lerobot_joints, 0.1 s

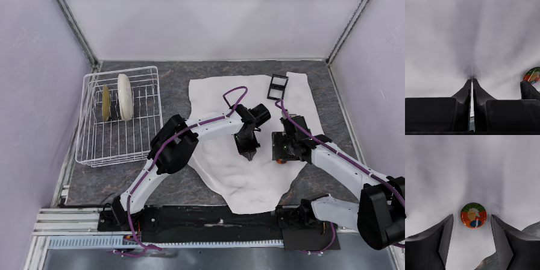R joints 17 67 32 -28 8 15, 227 -251 38, 47 -1 -88, 0 -100 1, 58. L joints -56 134 110 -54 5 -67, 229 -131 22, 3 -22 -98, 18 -96 22, 0. Camera -160 47 890, 49 0 -87, -1 -100 -1
{"right_j1.pos": 16.6, "right_j2.pos": 66.8, "right_j3.pos": 32.1, "right_j4.pos": -28.2, "right_j5.pos": 7.9, "right_j6.pos": 14.7, "right_grip.pos": 71, "left_j1.pos": -55.7, "left_j2.pos": 134.4, "left_j3.pos": 110.0, "left_j4.pos": -53.6, "left_j5.pos": 5.2, "left_j6.pos": -67.4, "left_grip.pos": 0}

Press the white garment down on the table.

{"right_j1.pos": 16.6, "right_j2.pos": 67.5, "right_j3.pos": 29.4, "right_j4.pos": -25.6, "right_j5.pos": 7.8, "right_j6.pos": 14.8, "right_grip.pos": 70, "left_j1.pos": -55.6, "left_j2.pos": 135.9, "left_j3.pos": 109.4, "left_j4.pos": -50.8, "left_j5.pos": 5.0, "left_j6.pos": -67.2, "left_grip.pos": 0}
